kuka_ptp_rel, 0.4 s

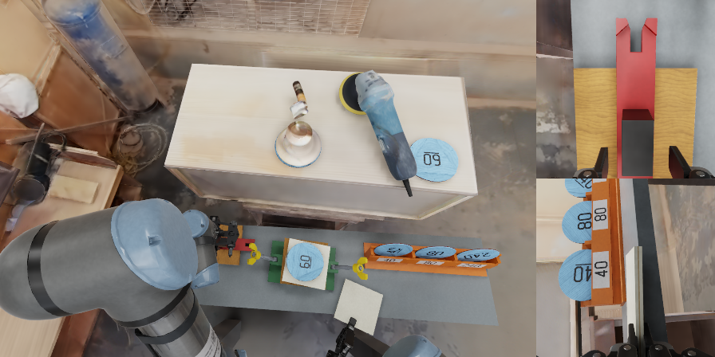R joints 47 -170 -127 -57 73 -92, 145 -179 671, 89 -43 -10, -9 5 -99, 7. L joints -72 -126 -142 -1 90 -253, 385 310 755, 0 0 -100, -100 0 0, 55. Camera 252 84 1770, 35 5 -94, 6 -100 -3

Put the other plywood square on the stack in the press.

R: PTP_REL {A1 -0.10, A2 1.30, A3 -0.92, A4 -0.37, A5 -0.09, A6 -0.01}
R: GRIP(0.0)
L: GRIP(55.1)
